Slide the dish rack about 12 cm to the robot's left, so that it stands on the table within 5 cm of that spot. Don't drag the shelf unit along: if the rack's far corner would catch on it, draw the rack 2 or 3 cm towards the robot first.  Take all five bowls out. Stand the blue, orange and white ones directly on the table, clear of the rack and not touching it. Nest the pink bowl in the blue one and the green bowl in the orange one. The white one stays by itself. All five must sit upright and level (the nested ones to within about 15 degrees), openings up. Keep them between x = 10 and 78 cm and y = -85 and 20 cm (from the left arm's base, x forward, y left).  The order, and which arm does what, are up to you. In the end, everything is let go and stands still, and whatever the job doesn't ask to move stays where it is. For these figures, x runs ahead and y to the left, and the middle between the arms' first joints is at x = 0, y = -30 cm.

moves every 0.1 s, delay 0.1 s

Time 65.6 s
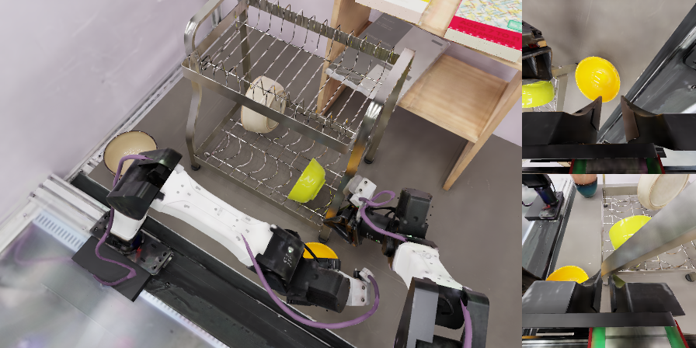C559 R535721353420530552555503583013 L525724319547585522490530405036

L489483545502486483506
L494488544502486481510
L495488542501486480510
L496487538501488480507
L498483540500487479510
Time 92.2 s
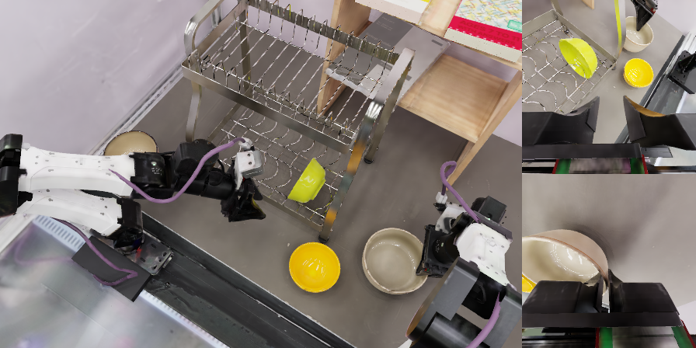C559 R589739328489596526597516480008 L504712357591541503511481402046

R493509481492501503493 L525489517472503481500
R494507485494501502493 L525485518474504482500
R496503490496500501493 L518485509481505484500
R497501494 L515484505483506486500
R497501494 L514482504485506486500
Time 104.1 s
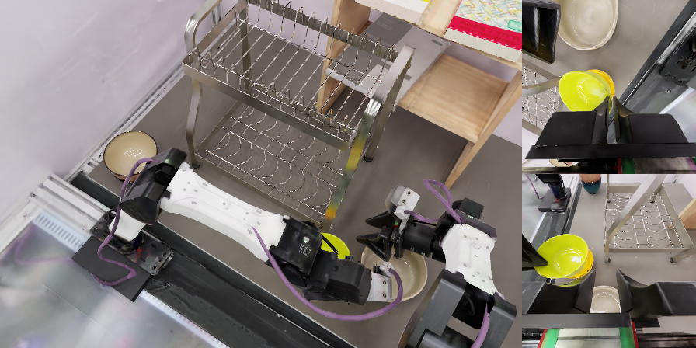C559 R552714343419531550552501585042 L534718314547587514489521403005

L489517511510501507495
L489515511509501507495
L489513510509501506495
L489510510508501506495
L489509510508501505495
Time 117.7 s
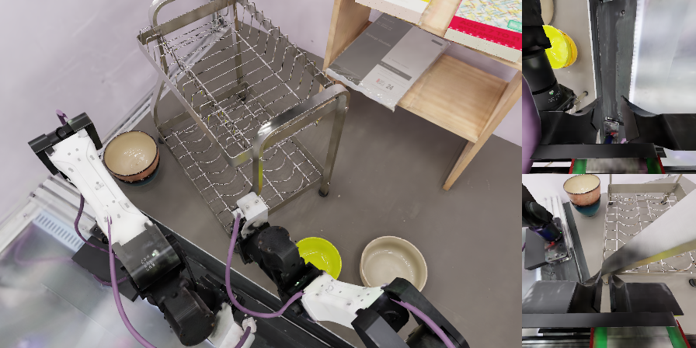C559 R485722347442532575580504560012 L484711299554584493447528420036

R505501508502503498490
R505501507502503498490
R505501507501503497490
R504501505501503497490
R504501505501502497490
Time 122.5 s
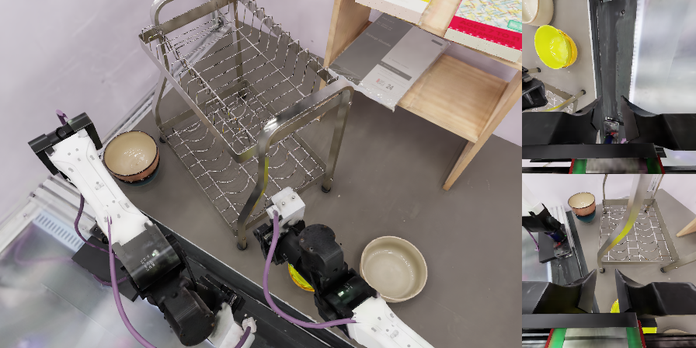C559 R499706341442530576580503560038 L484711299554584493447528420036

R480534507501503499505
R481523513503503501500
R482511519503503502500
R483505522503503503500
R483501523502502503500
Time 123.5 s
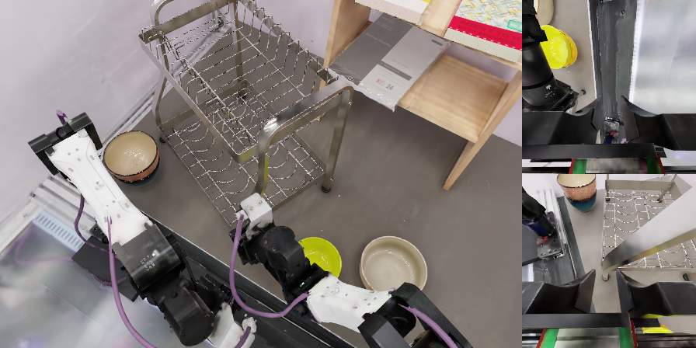C559 R488722347444533576581499559042 L484711299554584493447528420036

R495495506500501502460
R496496505500501502460
R496497505500501501470
R498498504502500499490
R499498504502500498491
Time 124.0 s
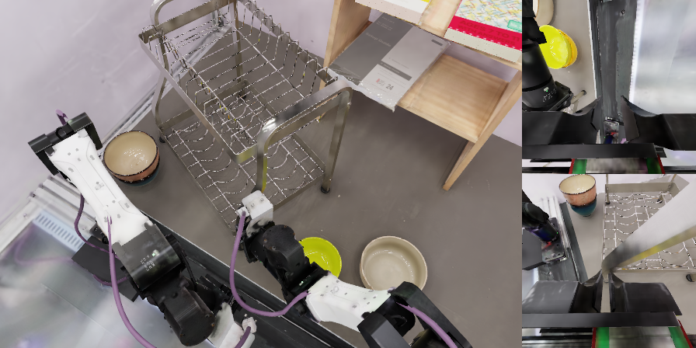C559 R487721348444532576581504558010 L484711299554584493447528420036

R499498504502500498491
R499495502502500498491
R499492501502501498491
R496492498502502498491
R493492495502503498491
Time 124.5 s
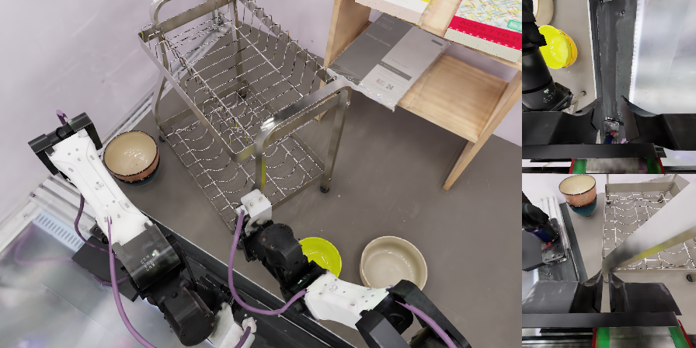C559 R487721348444533576582504558010 L484711299554584493447528420036

R490492493503503498491
R489492493503503498491
R490492493503503498491
R490492494503503498491
R492492496504502498491
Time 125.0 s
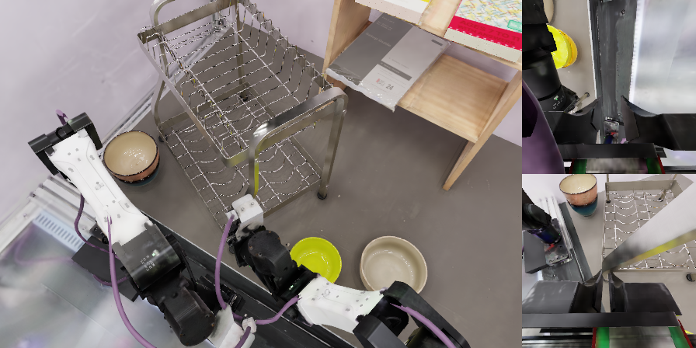C559 R483721345448534579584504554010 L484711299554584493447528420036

R495492498504501498491
R498493500504501498491
R499495501504500498491
R500497501504499498491
R500499501504499498491
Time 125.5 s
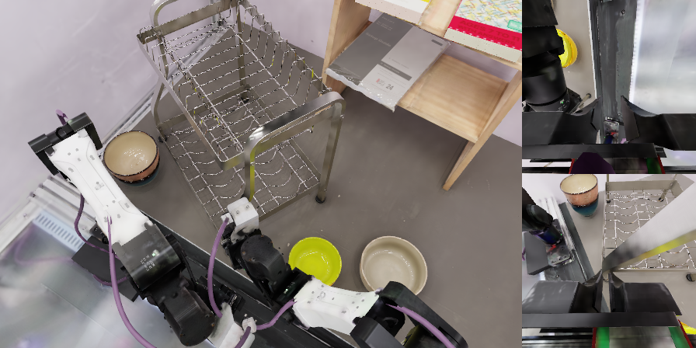C559 R481721344449534579585504553010 L484711299554584493447528420036

R500502501504499498491
R500502501504499498491
R501502501503499498491
R503502500503499497491
R503502499502499497491
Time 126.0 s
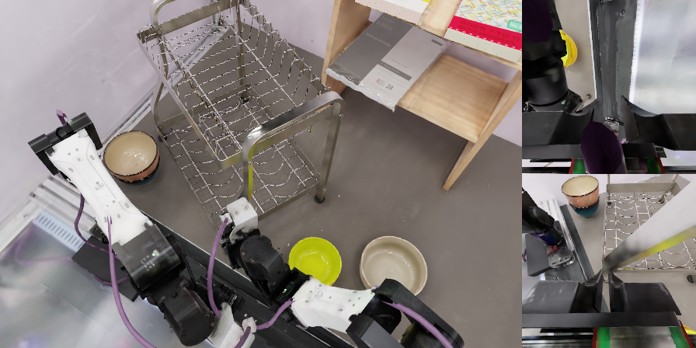C559 R481721345448532580585504553010 L484711299554584493447528420036

R503502499502499497491
R503502499502499497491
R503502499502499497491
R503502499502499497491
R503502499502499497491
R503502499502499497491
R503502499502499497491
R503502499502499497491
R503502499501500497491
R503502500
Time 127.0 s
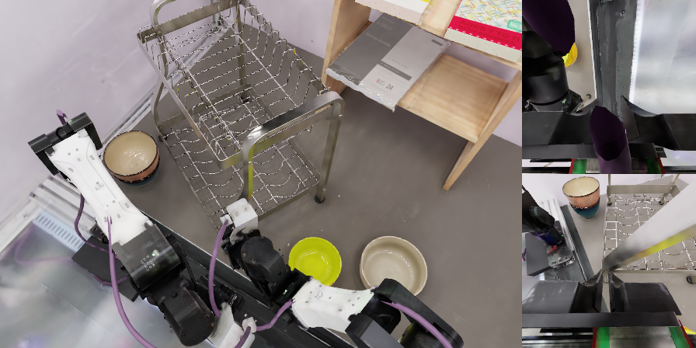C559 R481721345448531580584503554010 L484711299554584493447528420036

R503502500
R502502500
R502502500500500498525
R502502500500500498525
R502502500499501500522
R498502497494502507500
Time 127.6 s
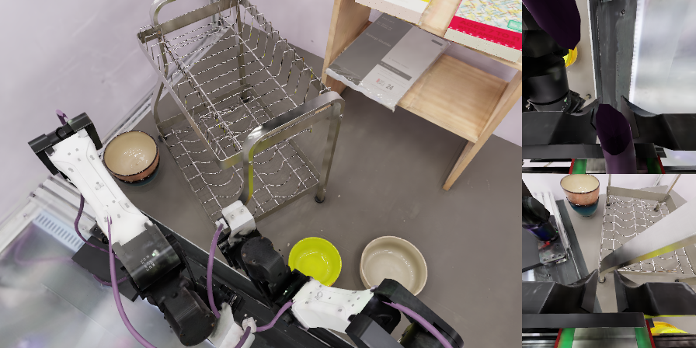C559 R482721346450530581583490555034 L484711299554584493447528420036

R496502496492502510500
R495502495492502510500
R495502495492502510500
R500498488493502510500
R505493482494501509500
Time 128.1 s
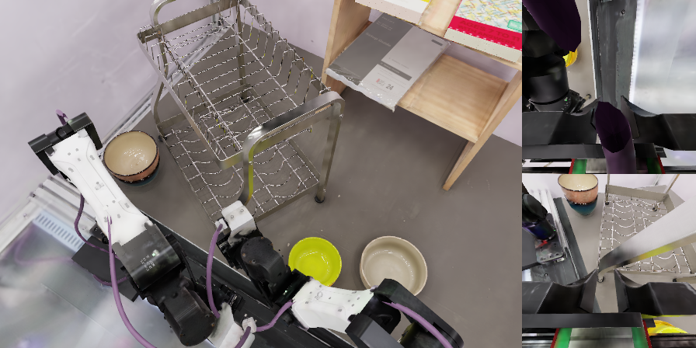C559 R483722345450532581583492555034 L484711299554584493447528420036

R511487477496501507500
R512480475497501507500
R517473479497501506500
R523472483496502504500
R528472487495502503500
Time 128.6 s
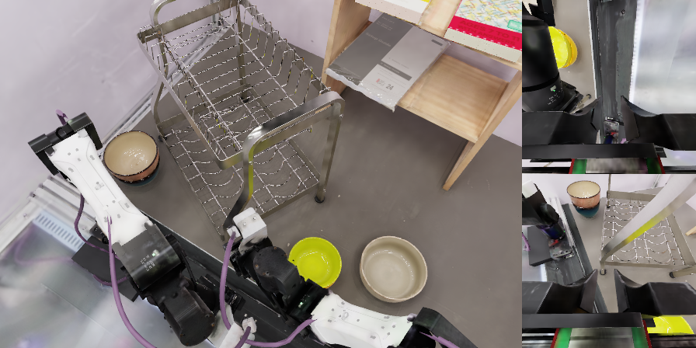C559 R488712338448528580583496556034 L484711299554584493447528420036

R530474488494501502500
R522488493493501500500
R510497495493500500500
R499502497494499500500
R496500499495500502500
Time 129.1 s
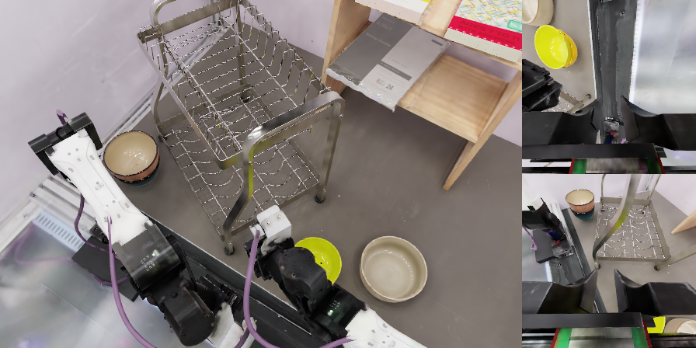C559 R497707334449531580584496554034 L484711299554584493447528420036

R495495501497500503500
R494492503498500504500
R494492503499500505500
R496495502499501504500
hold
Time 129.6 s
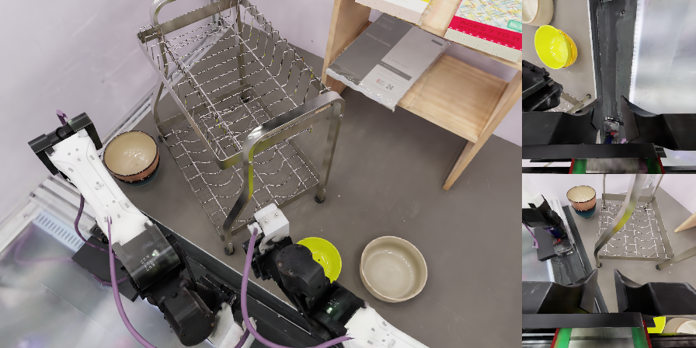C559 R496706334448532579584499555034 L484711299554584493447528420036

hold
hold
R500498502
R500498501
R500498501
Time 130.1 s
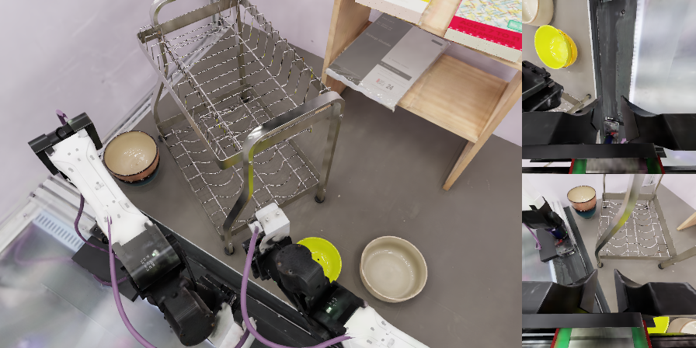C559 R495706334448532579584500554034 L484711299554584493447528420036

R500498501
R500498501
R500498501
R500498501
R500498501
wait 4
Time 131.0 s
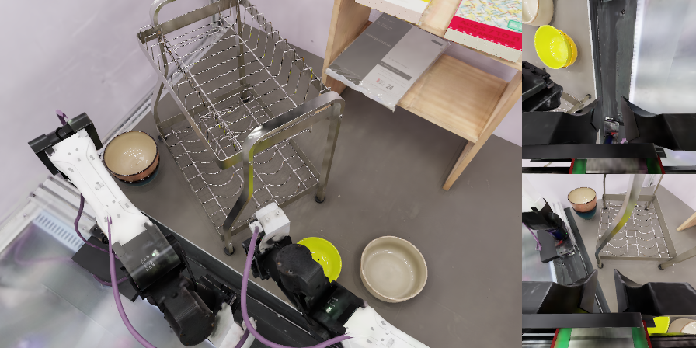C559 R495706335448531580584501554034 L484711299554584493447528420036

hold
hold
hold
hold
hold
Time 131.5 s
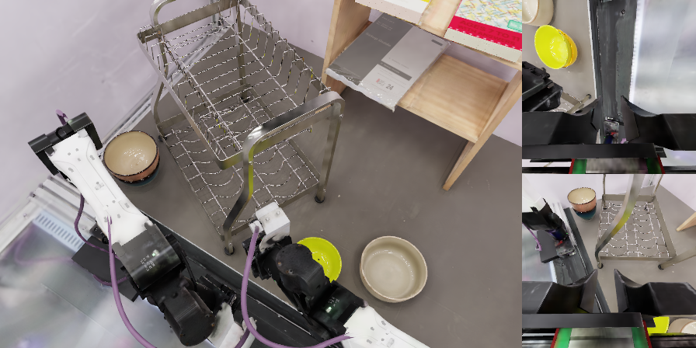C559 R495706335448531580584501554034 L484711299554584493447528420036

hold
hold
hold
hold
hold
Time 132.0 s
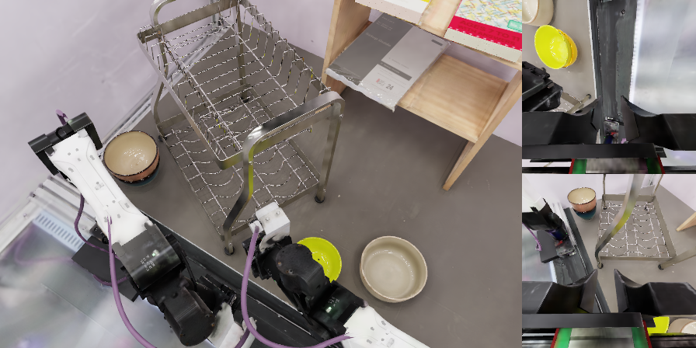C559 R495706335448531580584501554034 L484711299554584493447528420036

done
